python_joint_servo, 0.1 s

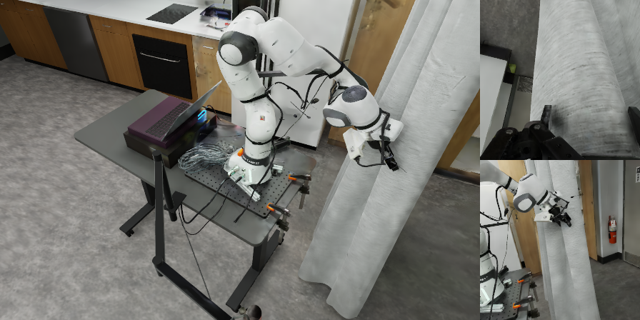R joints 33 -26 -25 -158 20 168 -42, 92 -495 313, 31 -52 -80, 86 51 0, 77. Camera -857 -468 1075, 60 39 -70, 55 -84 0
arm.servo_j([0.575, -0.455, -0.431, -2.752, 0.353, 2.938, -0.737])
arm.gripper.move(0.077)

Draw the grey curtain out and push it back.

arm.servo_j([0.575, -0.455, -0.440, -2.749, 0.355, 2.934, -0.748])
arm.gripper.move(0.066)
